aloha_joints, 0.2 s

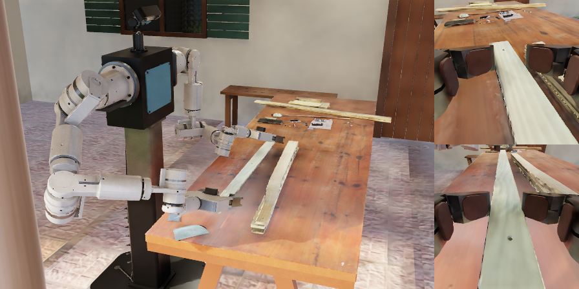R joints 134 -39 26 91 135 -49 93, 412 -119 71, 6 94 -34, 100 -7 -4, 16. L joints -87 -90 139 -100 72 123 -95, 426 629 70, 26 90 -35, 96 -29 -3, 15. Camera 945 -1676 888, -32 88 -34, 94 34 0
[-1.515, -1.564, 2.435, -1.739, 1.263, 2.149, -1.653, 0.15, 2.336, -0.689, 0.455, 1.586, 2.353, -0.859, 1.627, 0.16]

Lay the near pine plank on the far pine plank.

[-1.615, -1.593, 2.374, -1.638, 1.208, 2.115, -1.660, 0.05, 2.450, -0.818, 0.445, 1.376, 2.356, -0.968, 1.621, 0.06]
